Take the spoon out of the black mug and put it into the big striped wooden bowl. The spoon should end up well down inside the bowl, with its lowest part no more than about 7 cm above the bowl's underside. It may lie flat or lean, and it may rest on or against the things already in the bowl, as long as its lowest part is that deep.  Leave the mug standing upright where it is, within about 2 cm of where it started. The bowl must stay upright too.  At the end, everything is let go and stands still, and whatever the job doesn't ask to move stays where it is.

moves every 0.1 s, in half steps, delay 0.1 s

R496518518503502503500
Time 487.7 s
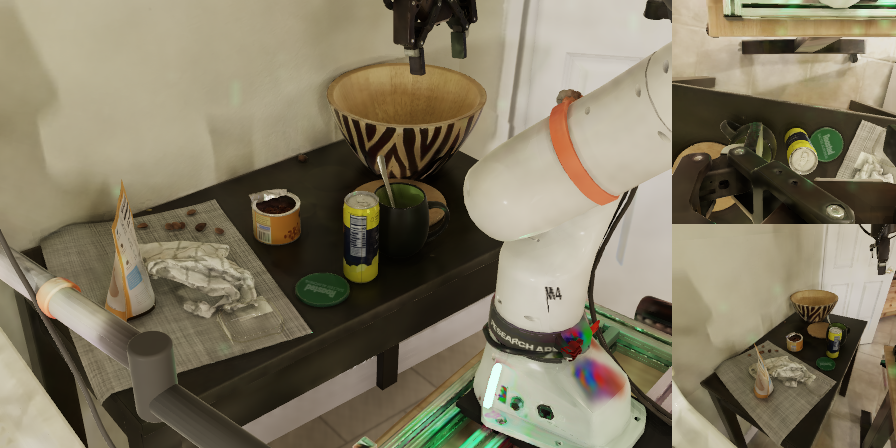C532 R538621534510598485432496427089e595556444

R490536539506504504500
R487554560512508509492
R485566573514510510492
R490568574516512509494
R490568575516512509493
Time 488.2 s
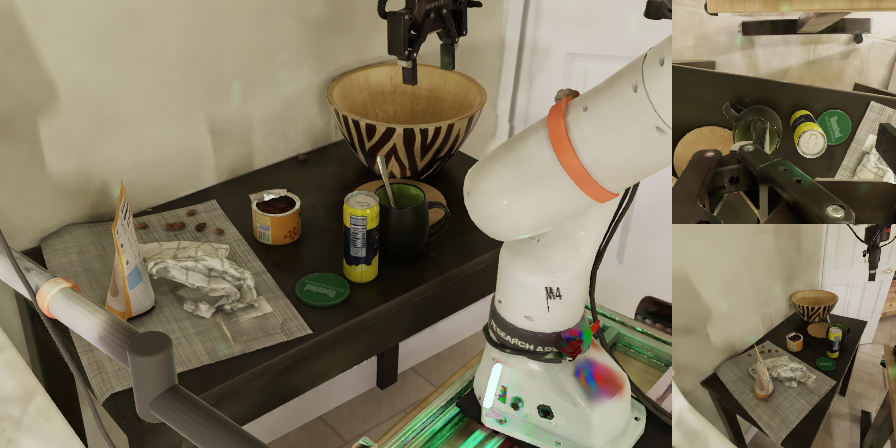C532 R535628542505599490430496428080e594555446

R493568577518514509493
R492564575518514511495
R493566577520516510494
R493566577521516512493
R494566574520516510494
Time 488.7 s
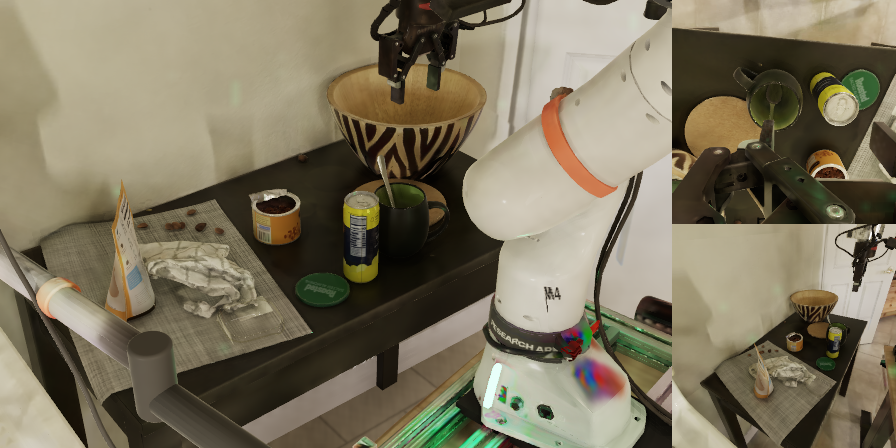C532 R531640555496600501426498433070e591552451

R494568574518514511494
R494570574518514511494
R494568574518514511495
R494572568518514509495
R493570560516514509494
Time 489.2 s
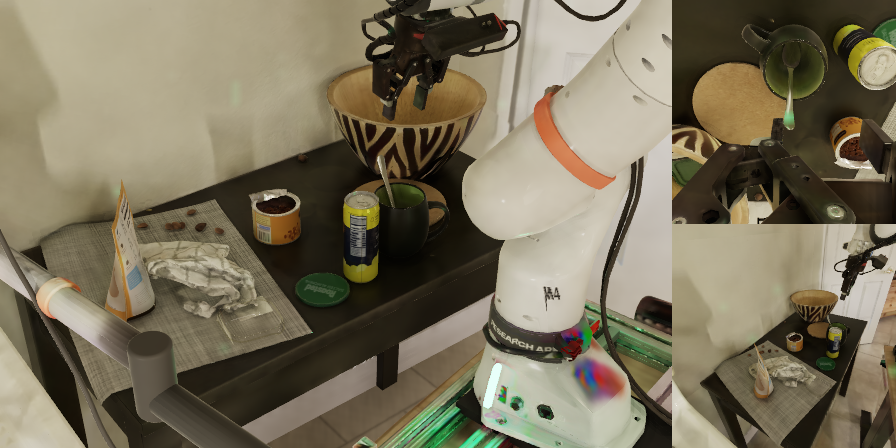C532 R528652568488598514421499439059e586549458

R494566551513512508500
R496556542511510507500
R496540531508508504500
R495532523506506504500
R493526517504506505500
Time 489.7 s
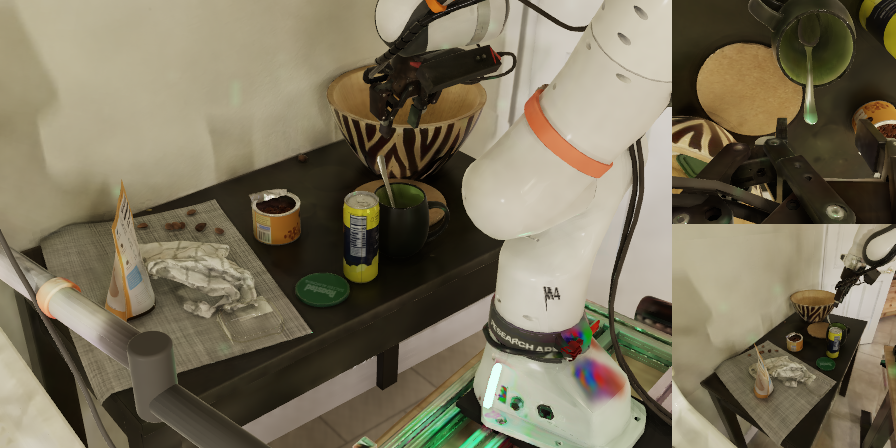C532 R527663575486597522418501442055e580546466

R493524515504506505500
R494524513504506505500
R491522512504504505500
R493522509504504505500
R493520509502504506500
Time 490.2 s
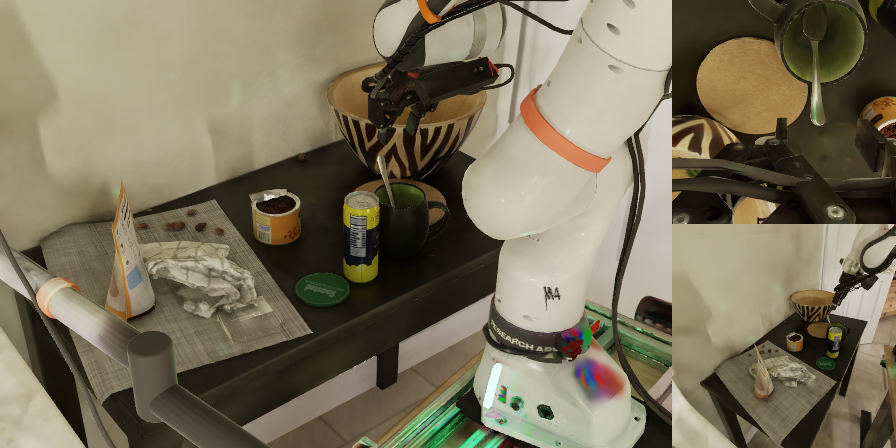C532 R527667578485596524417501444055e577545471

R493518509501504504500
R494512506
R496508506
R496504506
R495500504
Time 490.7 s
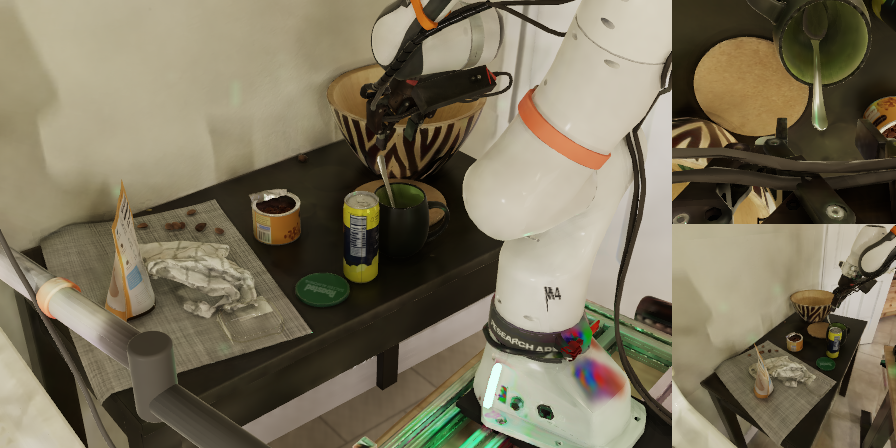C532 R526669578484596525417501445055e576545473

R495500504
R495500504
R497500503
hold
hold
hold
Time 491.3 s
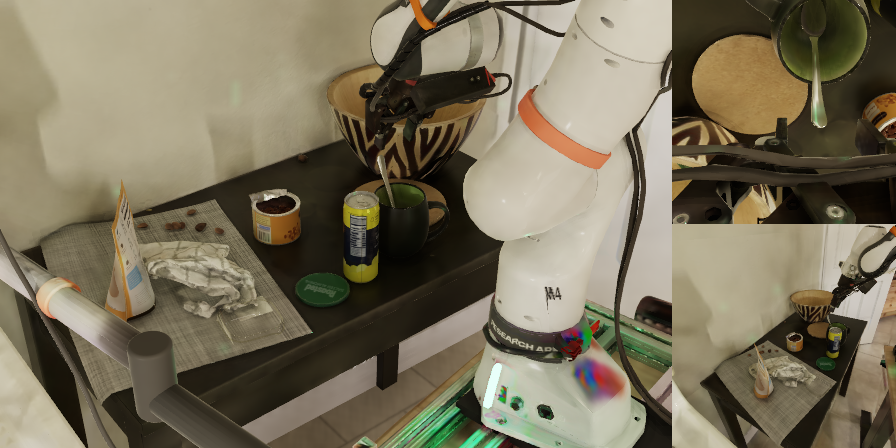C532 R526669579483595525416500445055e576545474

hold
R491518505500500500493
R483536512500500500493
R476554517500498500487
R477562519499498498492
R482560521501498497494
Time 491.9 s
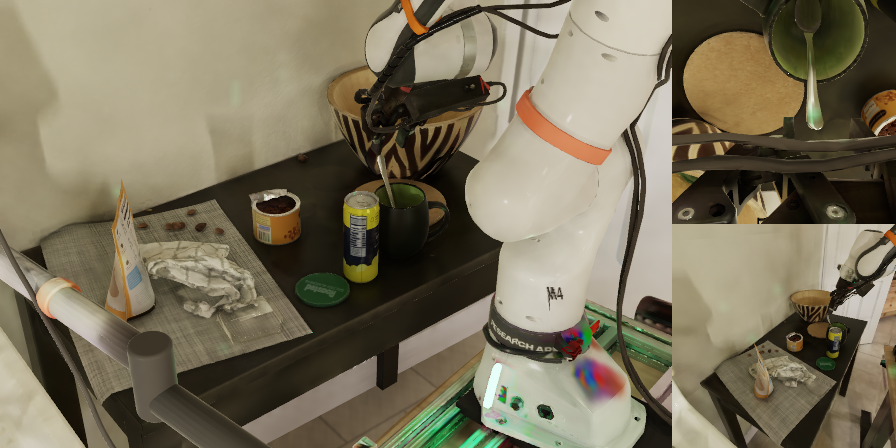C532 R523673579482595526416499446042e573545478

R486550522
R492530520
R496522518
R497516516
R497516516
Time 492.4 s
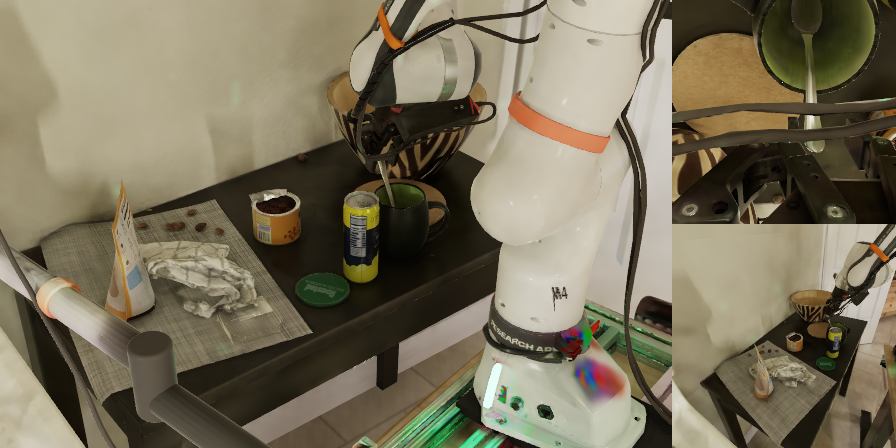C532 R521682581483595526415499447039e565546487

R496518514
R496518512
R496520512
R496516512
R498510511
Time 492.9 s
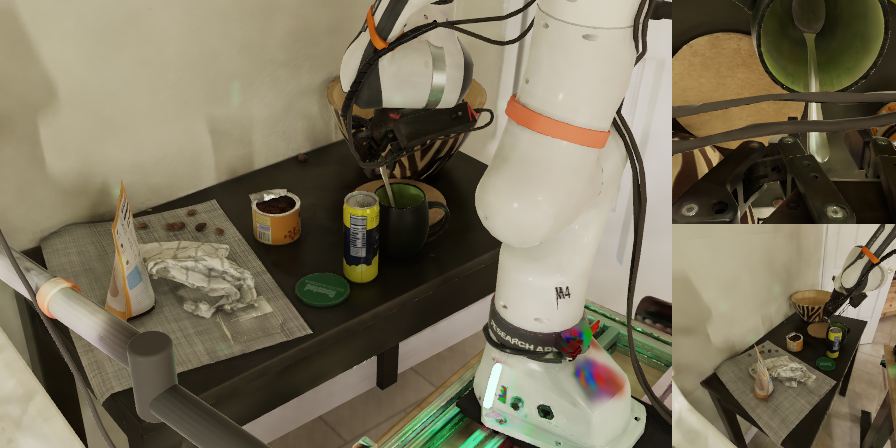C532 R520685582483595526415499447039e561546490

R497504510
R499500509
R498498507
R500498506
R499498504
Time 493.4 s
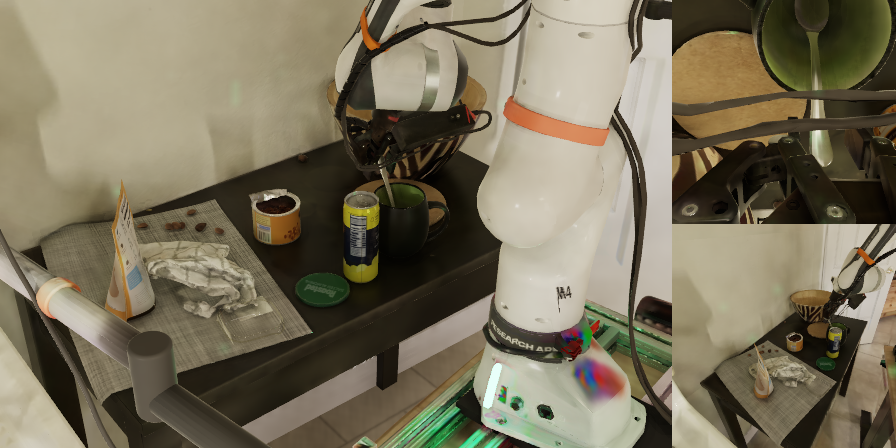C532 R520686583483595526415500447039e559547491

hold
hold
hold
hold
hold
R499500498497500499461
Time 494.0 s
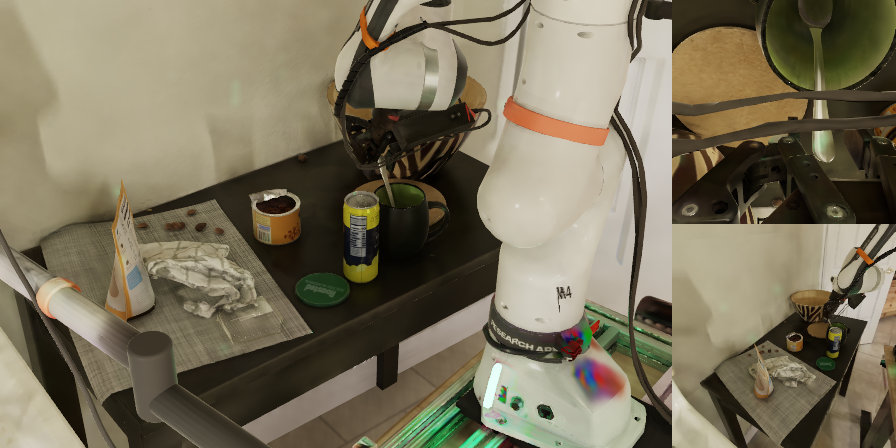C532 R520686584483595527416500446039e559547491

R499500498497500499461
R499500498497500499463
R499500498498500501473
R502500499498500501482
R502500499498500501491
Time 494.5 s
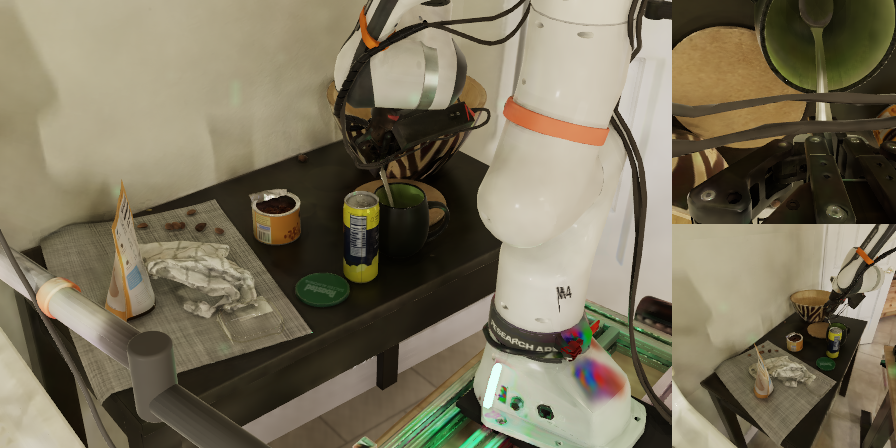C532 R519686584483595526416500445009e559547491

R502500499500500500491
R502500499500500500491
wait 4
R504470494
R507440489
R508394487
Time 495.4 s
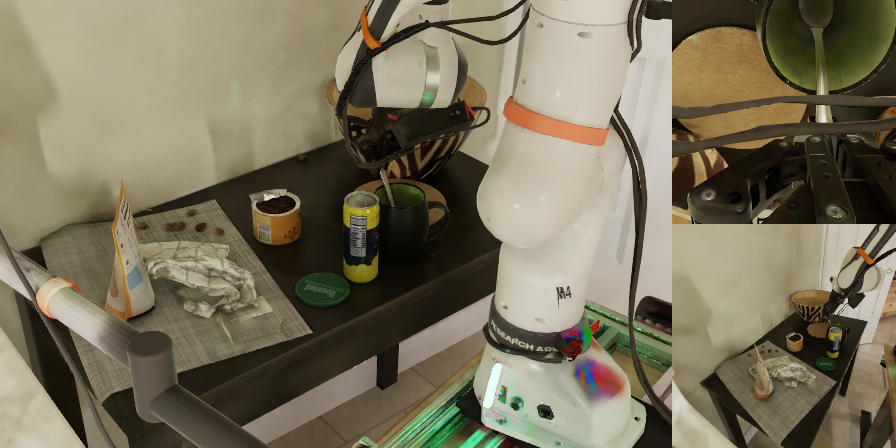C532 R520685584484595525417501445009e561547490

R505354485
R502328487502502506491
R500316487502502506491
R504332499500514506491
R510352511496528506491
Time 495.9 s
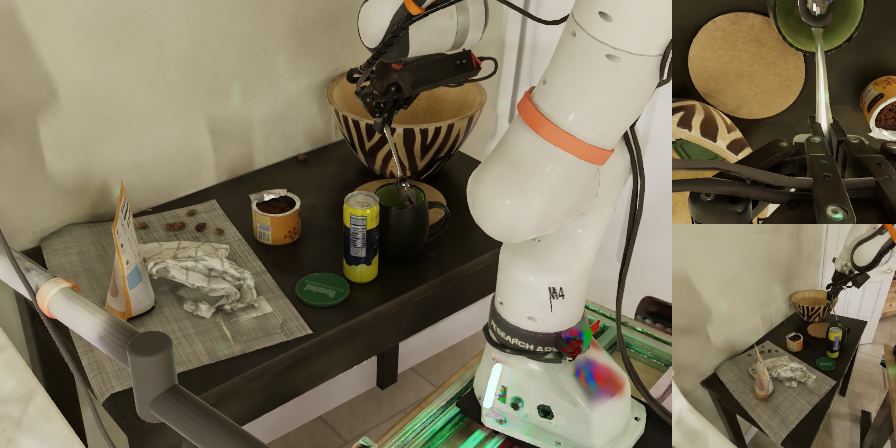C532 R521662584484596524416500445009e575545476

R518390534491540505491
R523422553488546502491
R524458570486550503491
R523482579484552503491
R521502584482554504491
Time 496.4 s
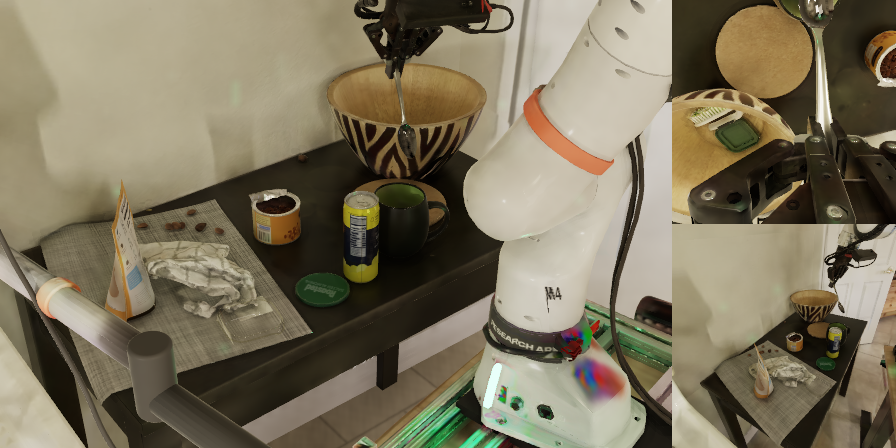C532 R527642591486596523405493470009e578546471

R520512586482554502491
R518514587482554504491
R518514587482554504491
R516512583482554504491
R516512583482554504491
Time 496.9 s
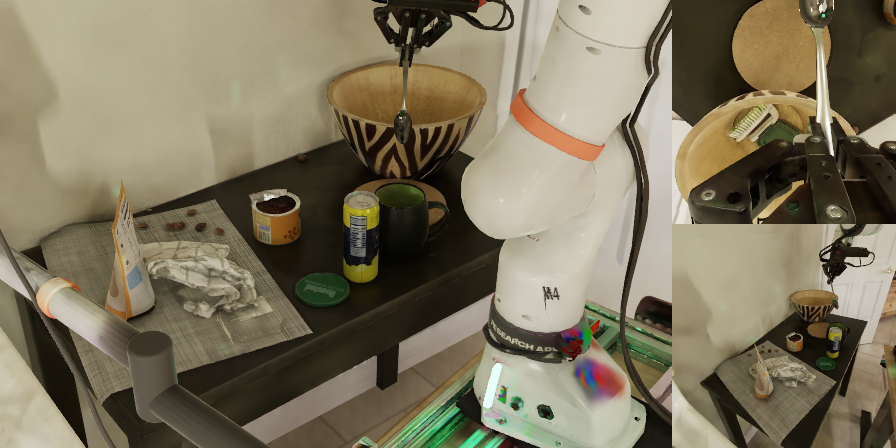C532 R531644603489598518401489500009e570545481

R516510581482554504491
R516510581483554506491
R516510581483554506491
R516510581483554506491
R514510582483554506491
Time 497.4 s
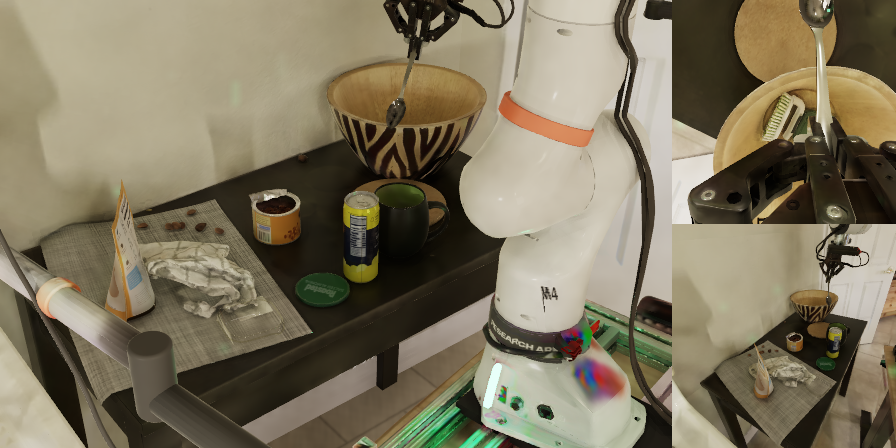C532 R537646616490599511407487534009e562548494

R514510582482554504491
R514510584484554503491
R515512586484554503491
R514512588485554505491
R514512590483554506491
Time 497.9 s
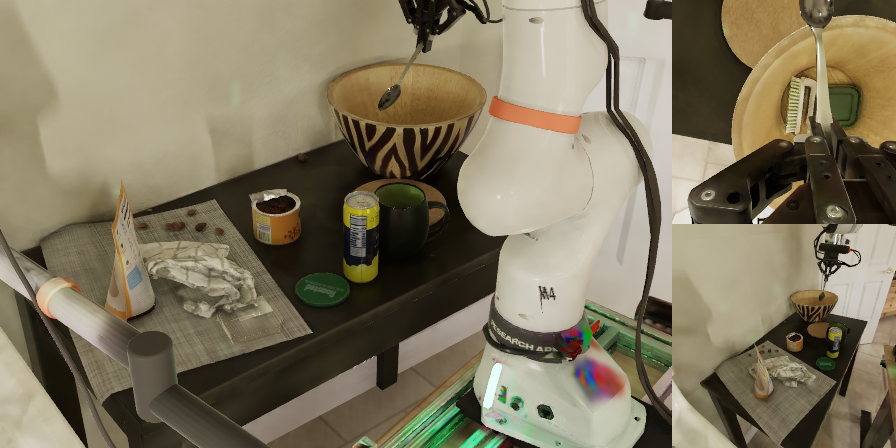C532 R542647629490599504425490566009e555554509

R518512593483554506491
R519512597483554506491
R518512595485552505491
R514512590487546505491
R509512581488538502491
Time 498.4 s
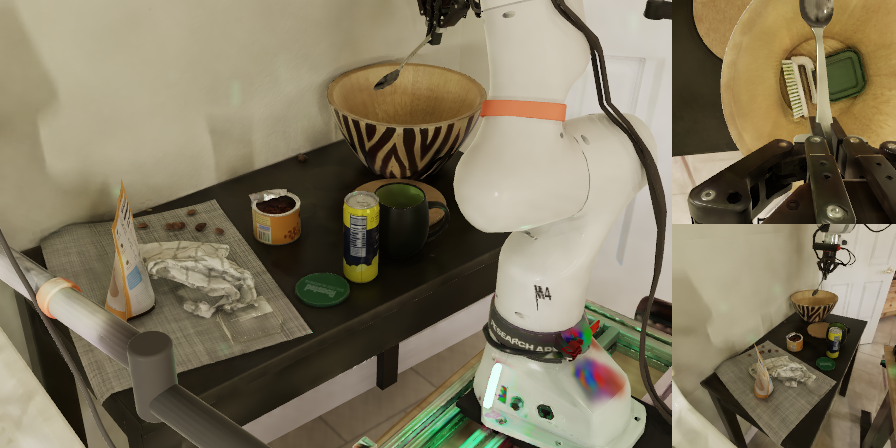C532 R547649641486599499448494585009e552563523

R503508563492526501491
R498506554494522502491
R495504546494518502491
R496500542495516504491
R499500539497514503491
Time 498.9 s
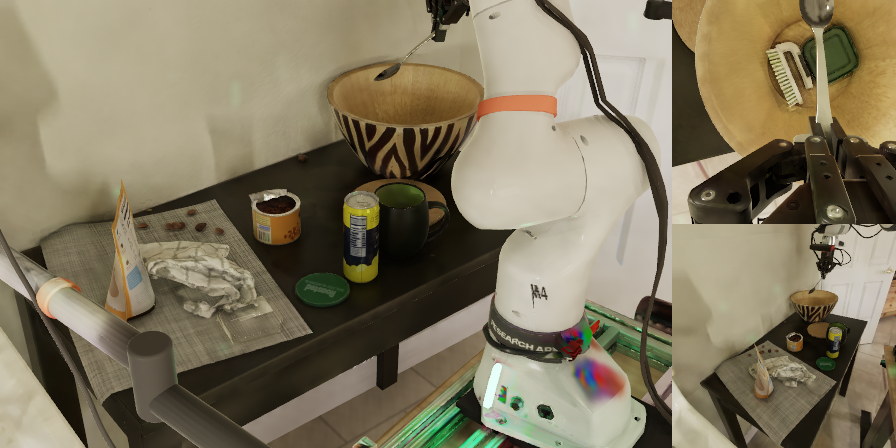C532 R550651650486599496462498592009e552572533

R498502537497514503491
R497502533497514503491
R494502532497514503491
R492502530497512503491
R490500525499508503491
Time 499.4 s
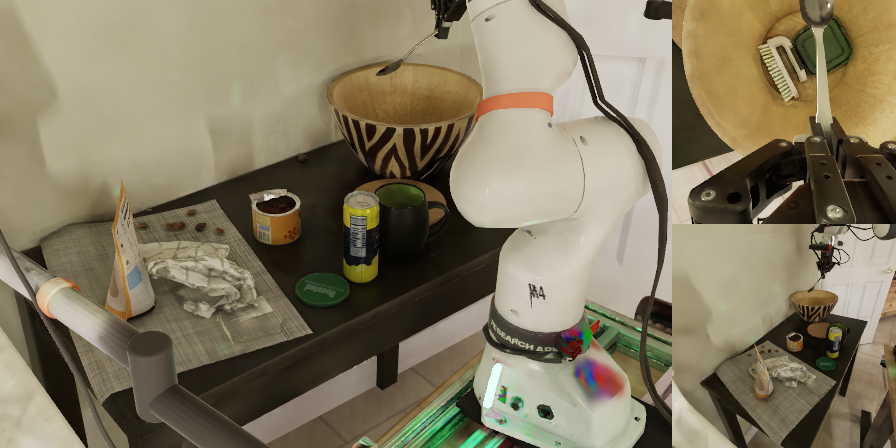C532 R552651654485599495468500595009e553577537

R488500519499506503491
R486500513499504504491
R487498511499504504491
R486498509499504504491
R486498509499504504491
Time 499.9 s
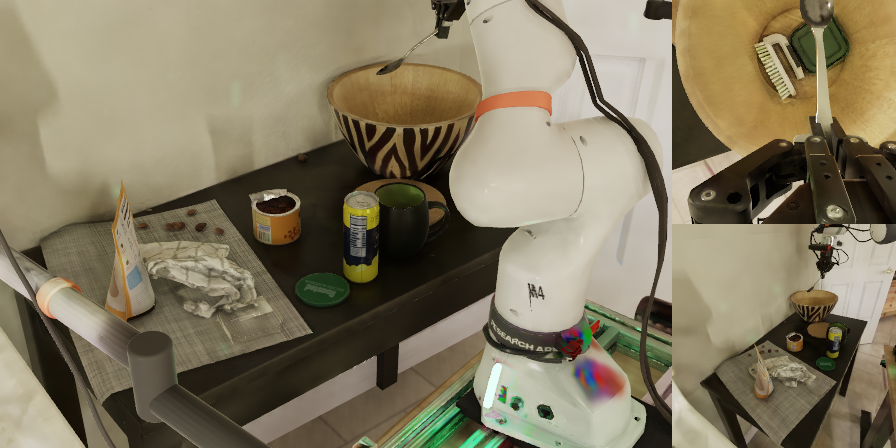C532 R552651656485599495469501595009e554580539

R488498508
R492500507
R497502503
hold
hold
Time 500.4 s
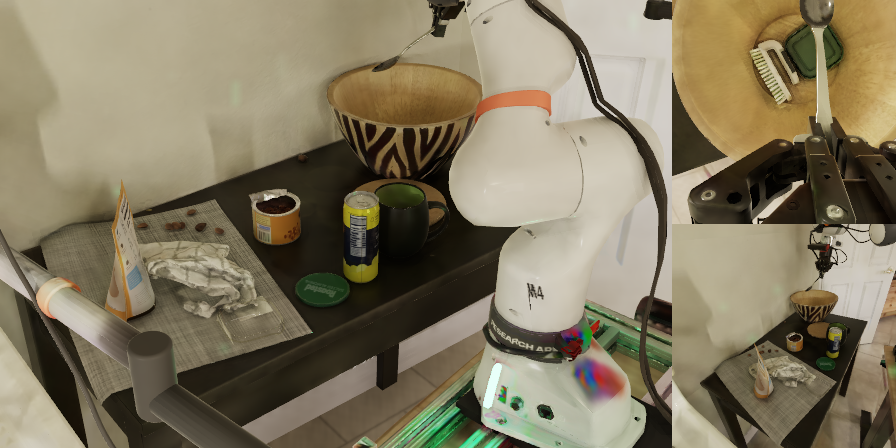C532 R551651657483598495471500596009e554581540

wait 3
R504526499500502500491
R506552500500504500491
R511582500500508500491
R513602502502510499491
R515606501502512499491
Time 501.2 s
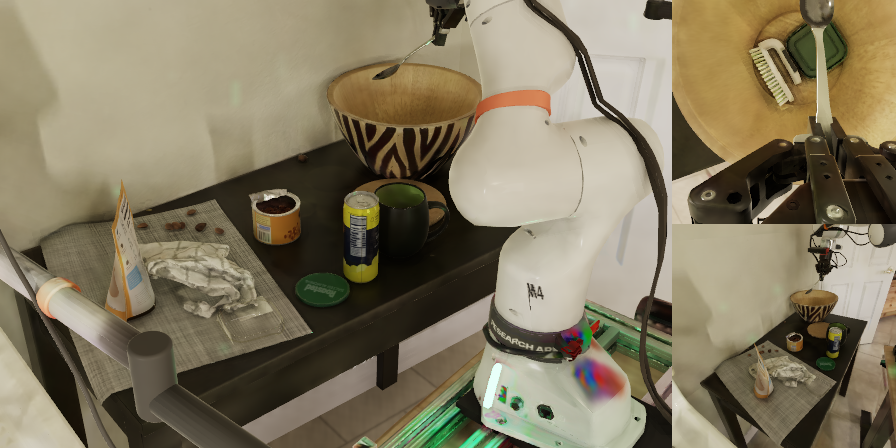C532 R551657657483598494473501596009e554583541

R515606501504512499491
R515602499504512499491
R515598499504512499491
R515594499504510499491
R515588499504508499491
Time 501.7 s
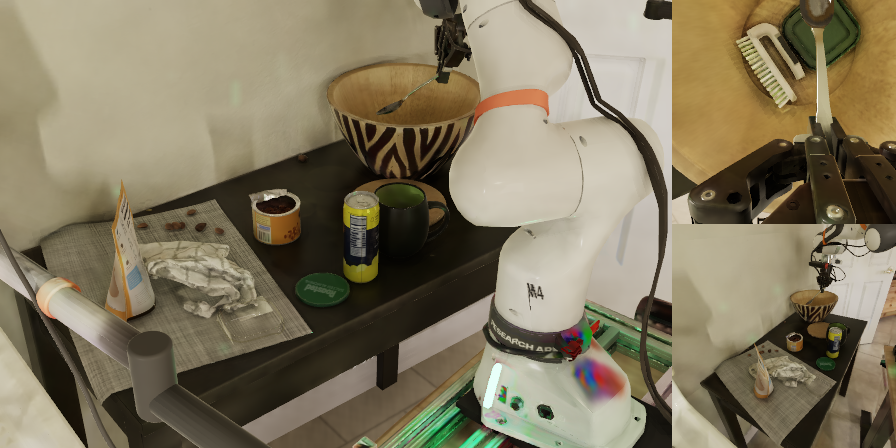C532 R554677657483598495480501598009e553586543

R513578502504506499491
R513566502504506499491
R511546502
R511536500
R509530501
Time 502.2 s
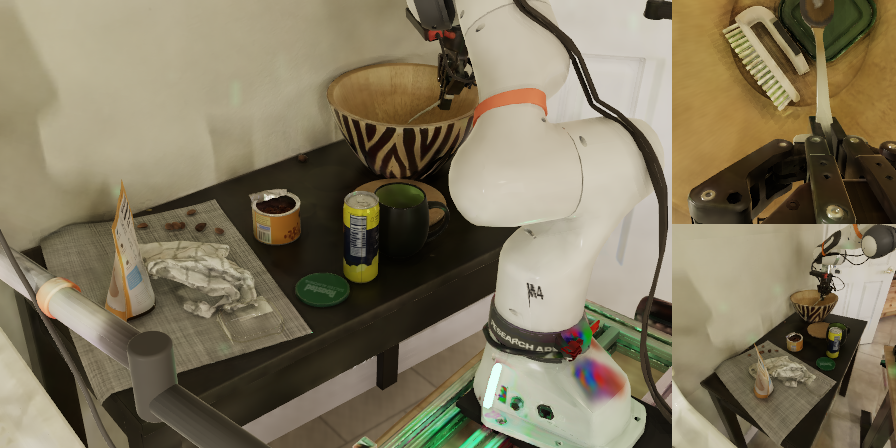C532 R556690658483598495484502599009e553591546

R509526501
R509526501
R509526501
R509524501
R509524501
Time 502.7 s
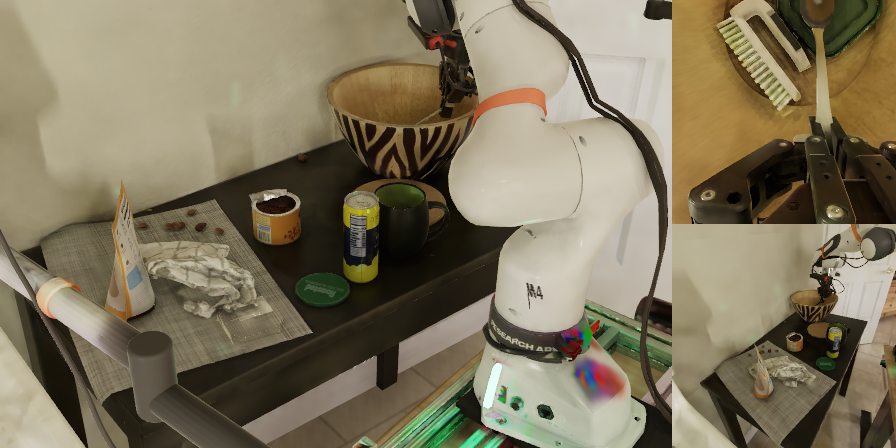C532 R557694658483598496485502599009e553593547

R509522501
R507516502
R507512502
R505506502
R505504502
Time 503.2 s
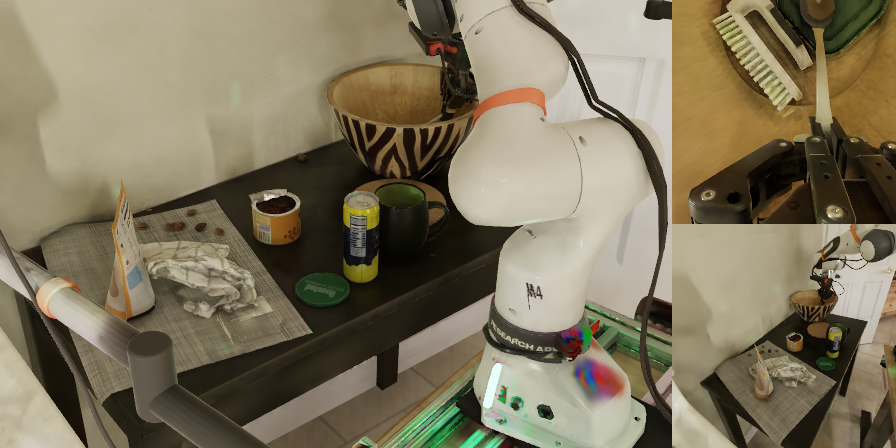C532 R557696658483598496485502599009e553594547

R505504502
R504506501
R505504496
R502504495
R502500495
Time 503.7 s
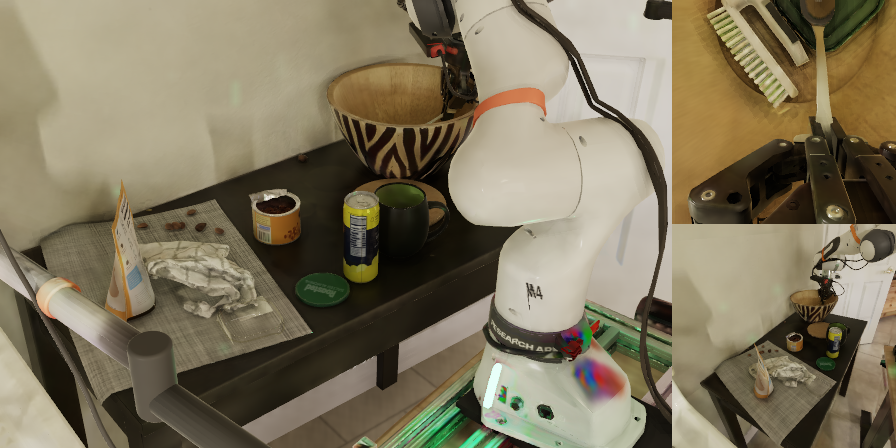C532 R558697659483599497484500599009e553594547

R500498494
R498496494
R498496494
R499494496
R497494497
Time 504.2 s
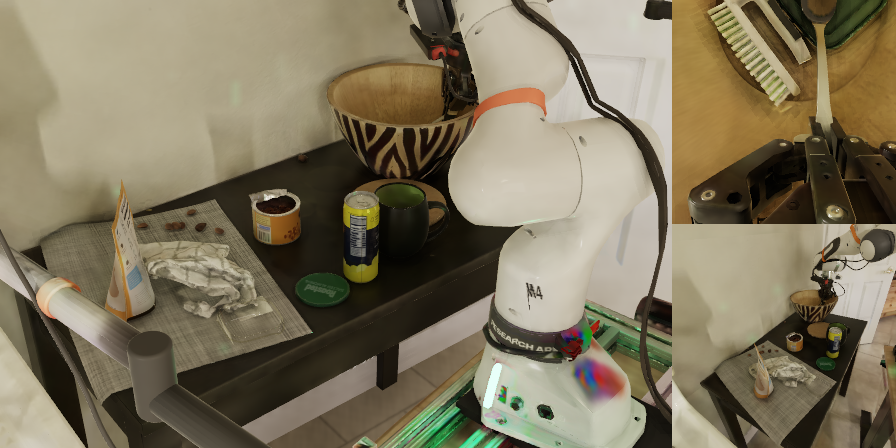C532 R558698658483599497484500599009e553594547

R497494499
R497494499
R498496501500500500519
R500498500500500500519
R500496500498500501518
